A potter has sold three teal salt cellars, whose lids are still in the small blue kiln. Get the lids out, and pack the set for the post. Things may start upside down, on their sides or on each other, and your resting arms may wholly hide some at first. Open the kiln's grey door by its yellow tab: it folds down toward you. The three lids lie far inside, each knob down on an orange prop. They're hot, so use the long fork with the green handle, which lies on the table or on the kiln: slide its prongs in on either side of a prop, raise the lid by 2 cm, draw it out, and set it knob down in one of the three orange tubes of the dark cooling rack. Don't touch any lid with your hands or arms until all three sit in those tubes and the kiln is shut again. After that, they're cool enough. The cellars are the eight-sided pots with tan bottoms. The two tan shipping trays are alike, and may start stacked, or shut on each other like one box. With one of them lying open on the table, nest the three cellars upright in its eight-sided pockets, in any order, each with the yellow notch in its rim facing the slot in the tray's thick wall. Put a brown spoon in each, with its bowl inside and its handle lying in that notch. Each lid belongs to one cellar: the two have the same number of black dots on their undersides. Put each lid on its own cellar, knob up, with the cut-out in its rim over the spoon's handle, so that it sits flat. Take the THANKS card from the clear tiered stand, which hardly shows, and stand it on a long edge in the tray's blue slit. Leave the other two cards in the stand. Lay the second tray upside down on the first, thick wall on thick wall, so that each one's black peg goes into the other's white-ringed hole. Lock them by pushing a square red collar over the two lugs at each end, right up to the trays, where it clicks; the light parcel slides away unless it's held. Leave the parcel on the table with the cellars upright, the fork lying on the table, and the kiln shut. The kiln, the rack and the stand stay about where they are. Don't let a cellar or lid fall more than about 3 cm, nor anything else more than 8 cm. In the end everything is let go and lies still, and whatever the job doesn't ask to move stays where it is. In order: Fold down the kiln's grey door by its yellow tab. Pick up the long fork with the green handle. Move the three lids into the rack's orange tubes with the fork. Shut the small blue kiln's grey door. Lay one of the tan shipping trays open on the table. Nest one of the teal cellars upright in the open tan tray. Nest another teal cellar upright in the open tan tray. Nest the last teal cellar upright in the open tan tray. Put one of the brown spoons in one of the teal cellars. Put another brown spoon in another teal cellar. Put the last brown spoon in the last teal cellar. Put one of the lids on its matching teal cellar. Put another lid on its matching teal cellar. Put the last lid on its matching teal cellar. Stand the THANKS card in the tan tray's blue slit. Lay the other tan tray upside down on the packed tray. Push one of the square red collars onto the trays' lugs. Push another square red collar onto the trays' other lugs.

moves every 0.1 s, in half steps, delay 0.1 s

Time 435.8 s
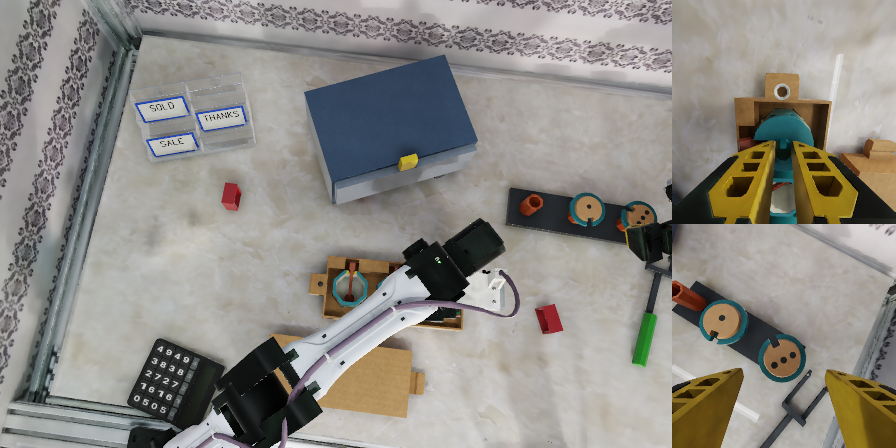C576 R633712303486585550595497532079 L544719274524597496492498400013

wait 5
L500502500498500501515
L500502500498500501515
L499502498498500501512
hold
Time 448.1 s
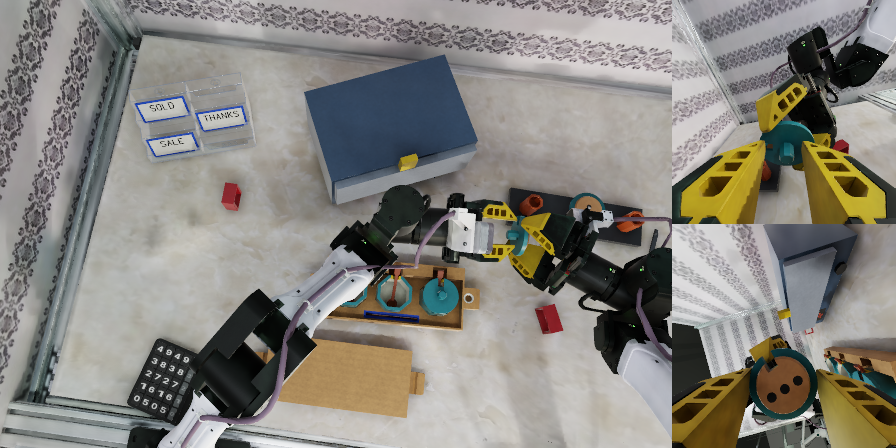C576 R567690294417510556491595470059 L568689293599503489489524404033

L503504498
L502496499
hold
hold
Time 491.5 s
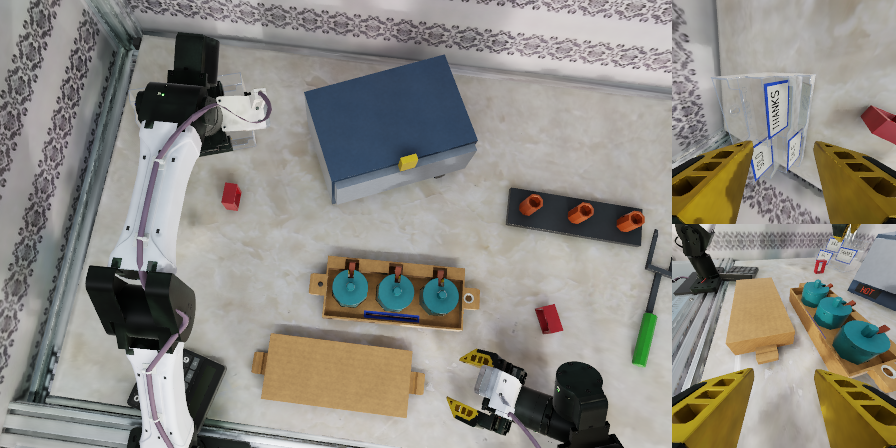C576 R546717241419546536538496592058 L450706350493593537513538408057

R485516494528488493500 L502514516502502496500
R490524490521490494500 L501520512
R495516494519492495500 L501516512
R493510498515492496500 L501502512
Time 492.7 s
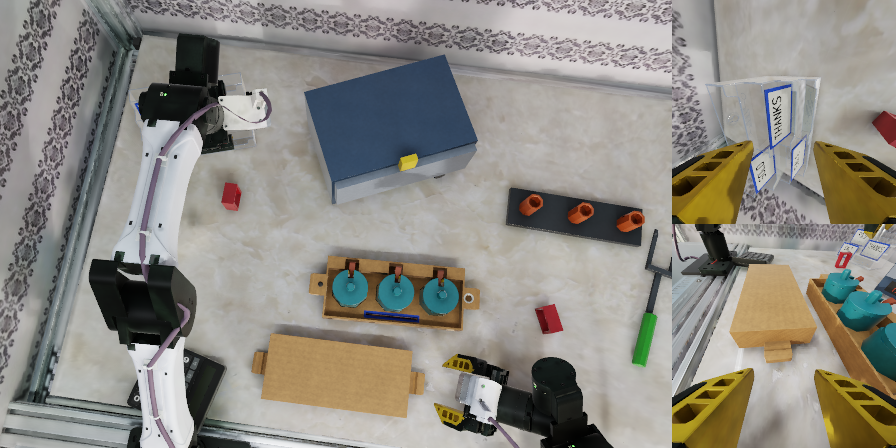C576 R542724238417550526528496596058 L450709352495592538513538408057

R495492504510498500500
R495490504510498500500
R497490505510498500500
R498490507510500500500
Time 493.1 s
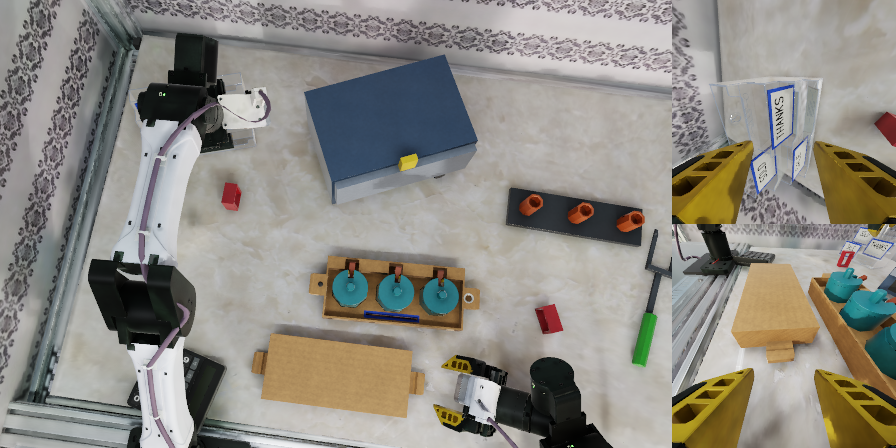C576 R541724238417550525527497596058 L450709353496592538513538409057

R499490508510500500500
R499492506507500499500
R500498503
R501500502
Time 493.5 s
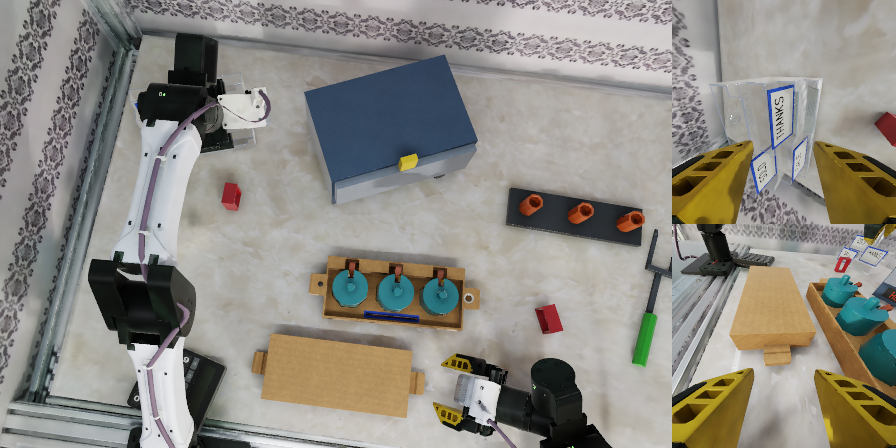C576 R541723239417549527527493596058 L450709353496592538513538409057

hold
hold
L504510499497498502500
L508518501495496504500
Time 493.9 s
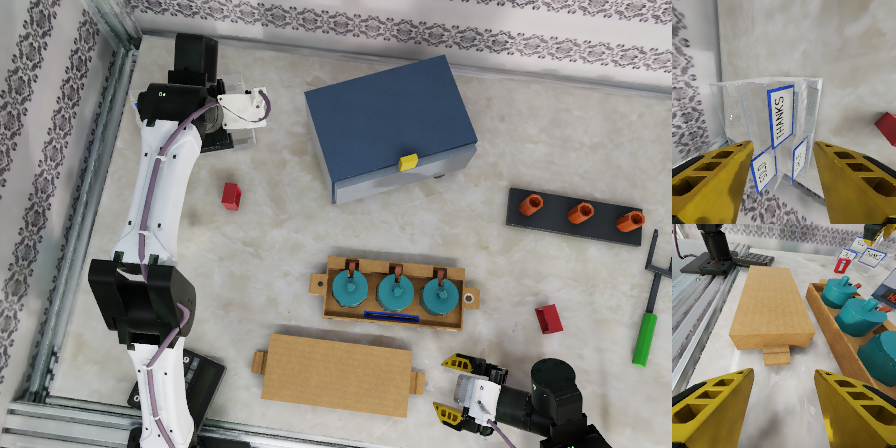C576 R541723239417549527527492596058 L450709353496592538513538409057

L511526504494496502500
L507528505494494502500
L506514501497494502500
L504508499497494502500
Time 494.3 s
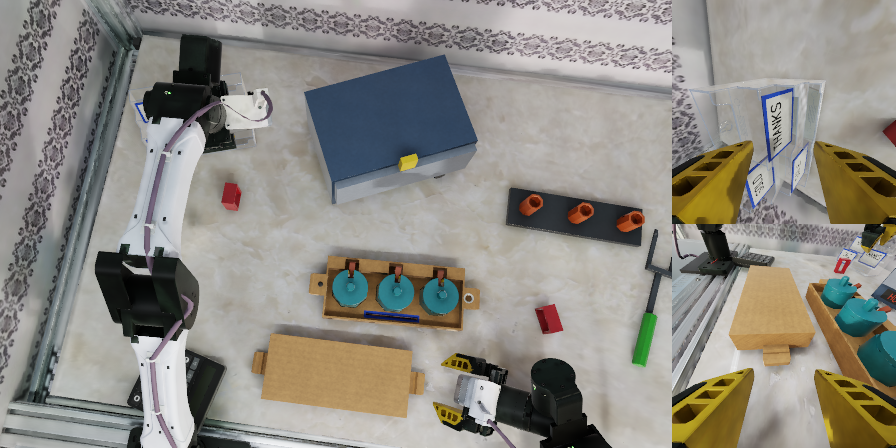C576 R541723239417549527527492596058 L450715354495593536514536408057

L503504500498496504500
L500508503498496504500
L500510500497496502500
L498510501497496502500
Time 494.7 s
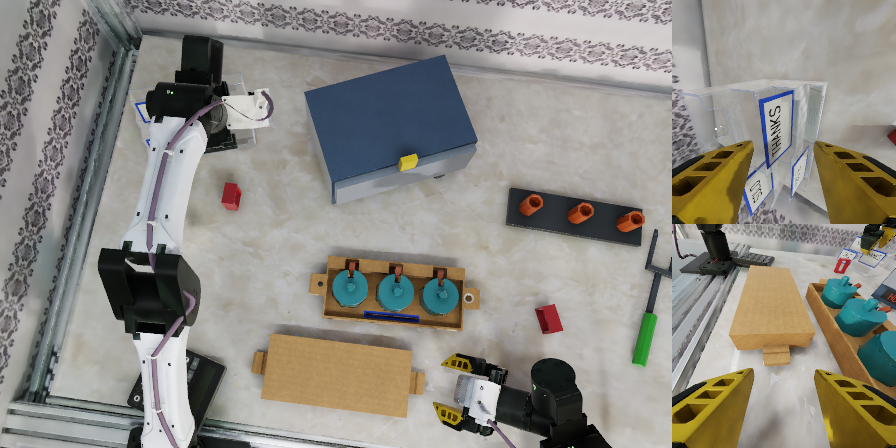C576 R541723239417549527527492596058 L451716355495593535514536408057

L498508504498496504500
L497506502498494504500
L497504500498494504500
L498500497497496502500
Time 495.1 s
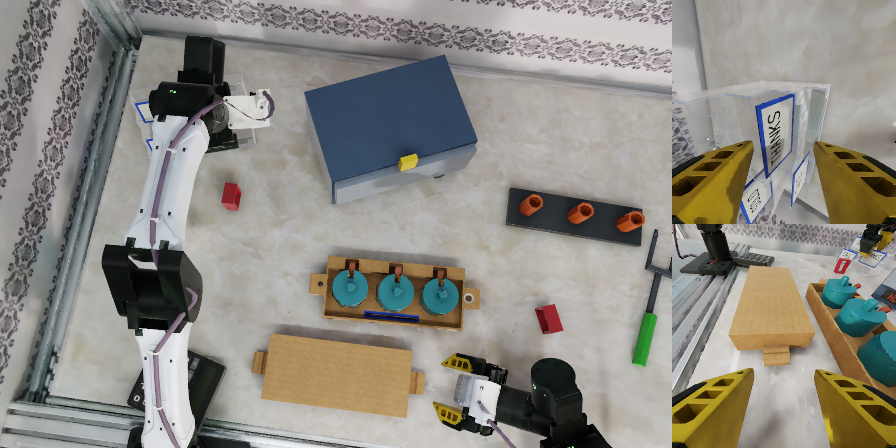C576 R541723239417549527527492596058 L451718356495594535514535408057

L498496497
L496494495
L497496492498496504500
L495498491497496502500
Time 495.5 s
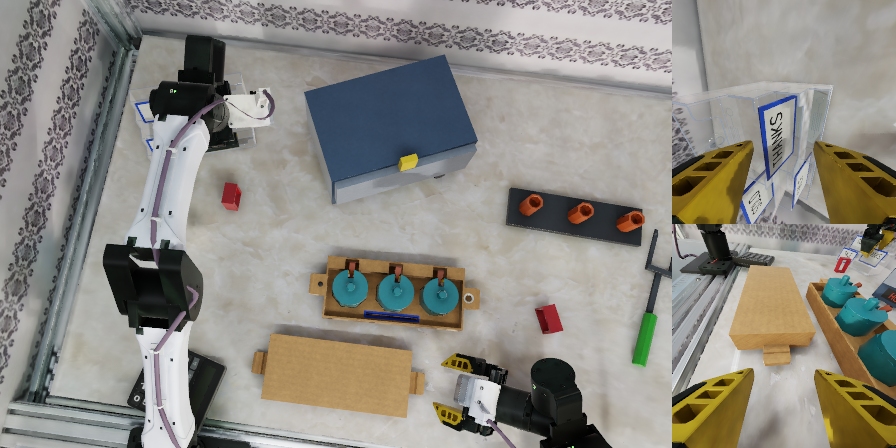C576 R541723239417549527527492596058 L451718356495593535514536408057

L497498492497496502500
L498498494
L498496497
hold
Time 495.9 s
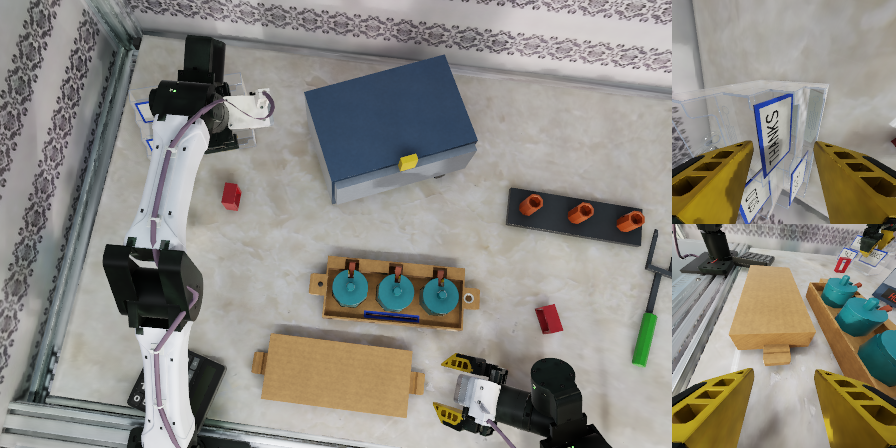C576 R541723239417549527527492596058 L450717355495594534516534407057

hold
hold
hold
hold
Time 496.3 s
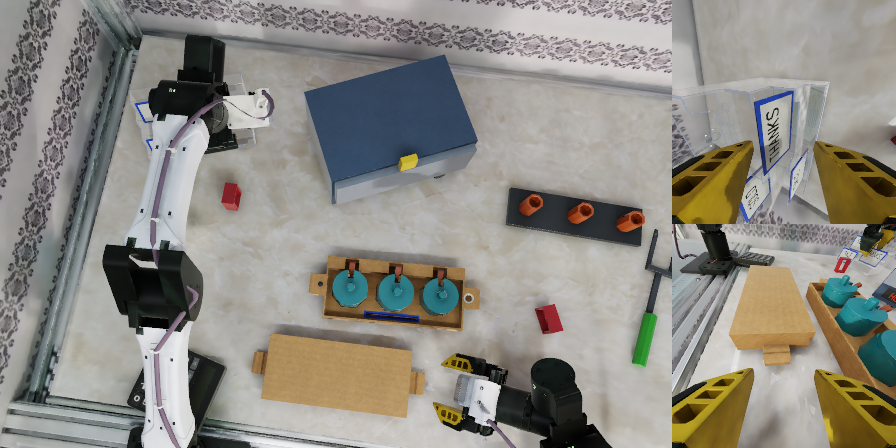C576 R541723239417549527527492596058 L450717355494594534516534407057

hold
L503502500500500500460
L503502500500500500460
L503502500500500500463
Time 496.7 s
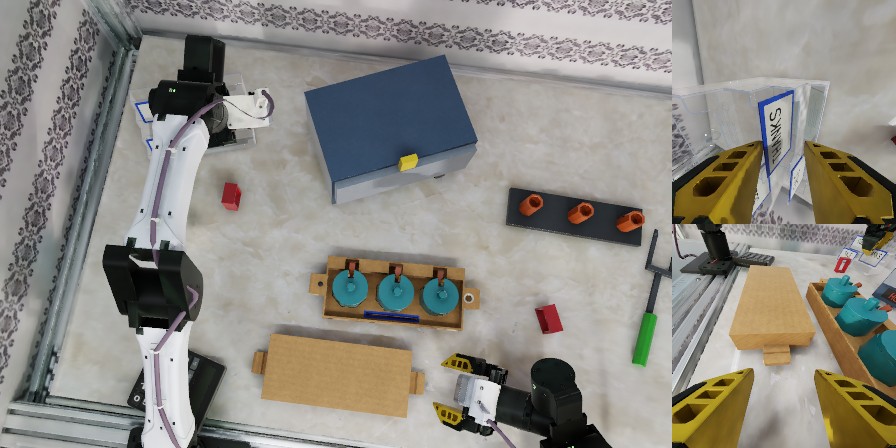C576 R541723239417549527527492596058 L450717355494594534516534407018

L503502500500500500482
hold
hold
hold
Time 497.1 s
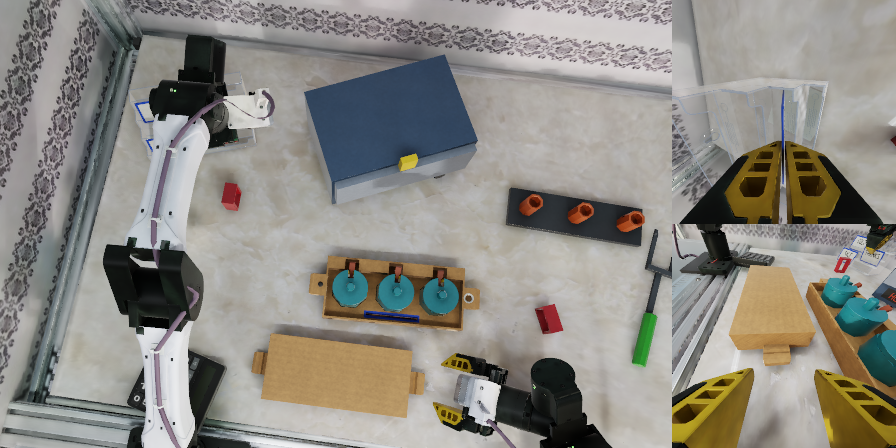C576 R541723239417549527527492596058 L450718355494594534516534407001

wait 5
R518500484497496500500 L504488499503502500500
R534500468494492499500 L508476497504502499500
R541492478498496501500 L508464494507502499500
R537486489501498502500 L507452492509502498500
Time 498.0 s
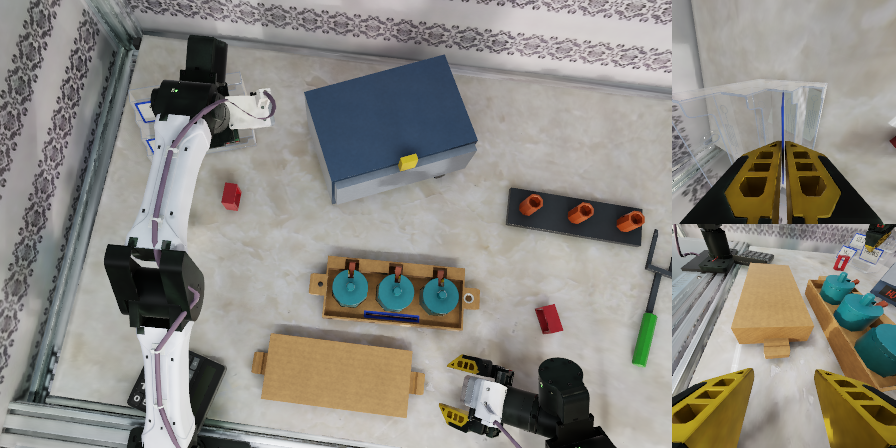C576 R545722238418549528528492596058 L451718355493594534515534407001

R520492489 L504428489513502497500
R506496488 L505406483515502496500
R498500484497494502500 L505384481518502496500
R499500488 L507370479522502495500
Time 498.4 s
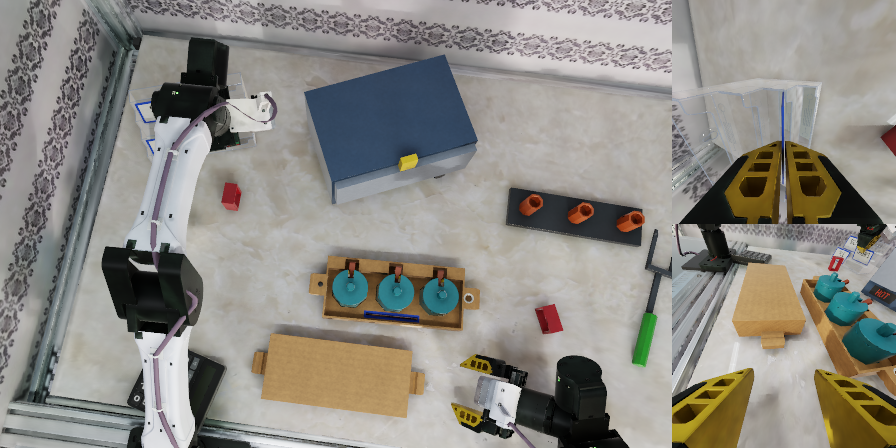C576 R548722238418550528528491596058 L451714353493593535515536408001

R498498491 L513374464516502495500
R498498491 L518384452511502494500
R498498494 L528398439504504492500
L537412425497506492500
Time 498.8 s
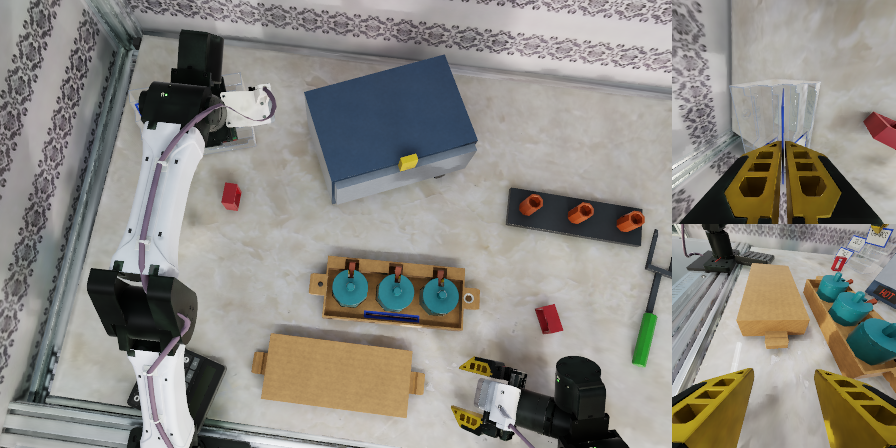C576 R548721237417549527526492596058 L454700350495591541515541410001

L544418414493506491500
L532432434495504491500
L533430433495504491500
L537426430497504490500
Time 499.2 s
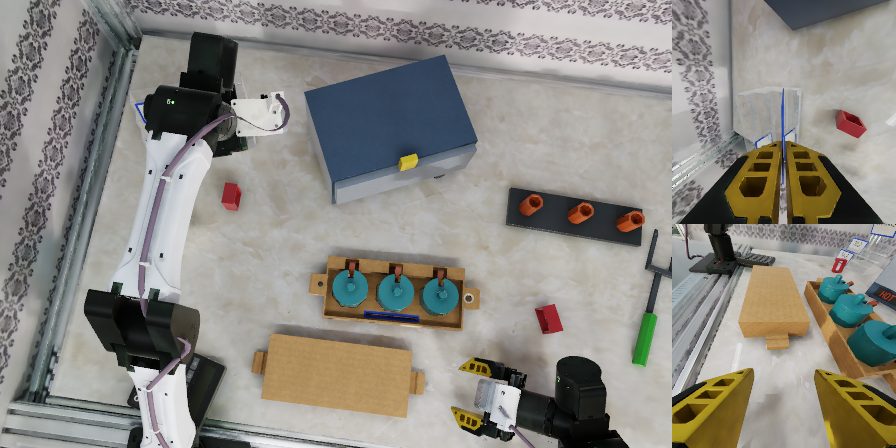C576 R548721237417549527526492596058 L459694342496593538513538408001

L546416423497506487500
L542416434500506487500
L547418430502508486500
L550424428502506483500
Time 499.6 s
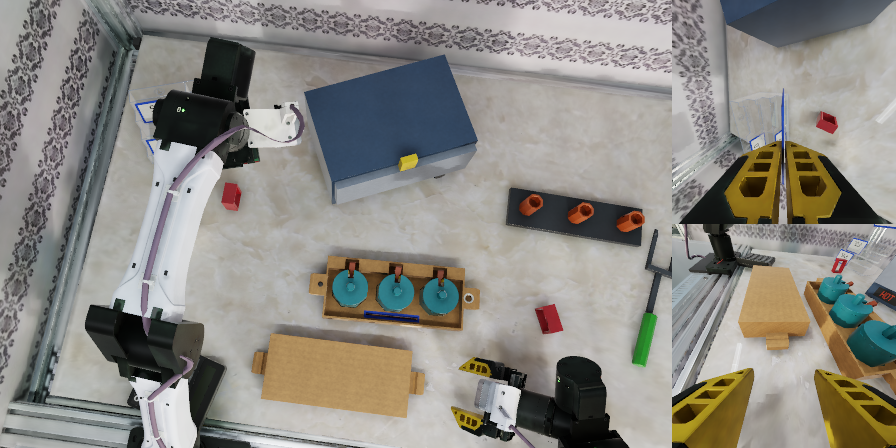C576 R548721237417549527526492596058 L465688334498594535511535407001

L559422420504508482500
L548434432502506483500
L548450429499506483500
L547468424498506484500
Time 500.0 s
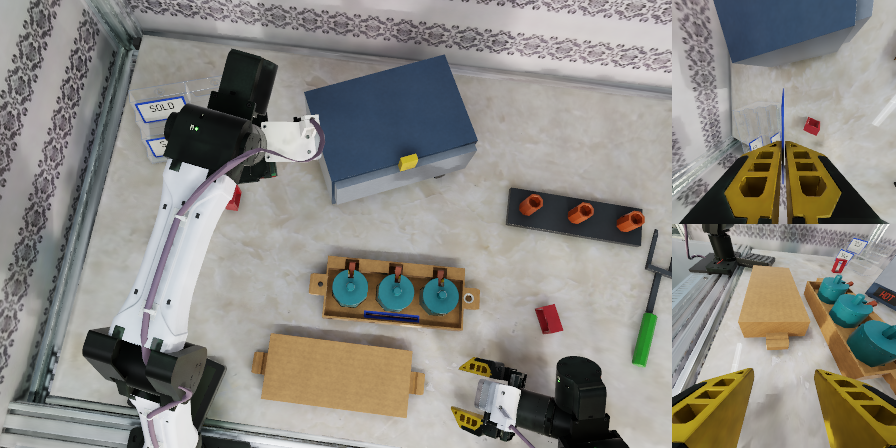C576 R548721237417549527526492596058 L474682327503593536509536407001

L556476413495508484500
L549466430499508483500
L552458436502506480500
L552462433502506480500
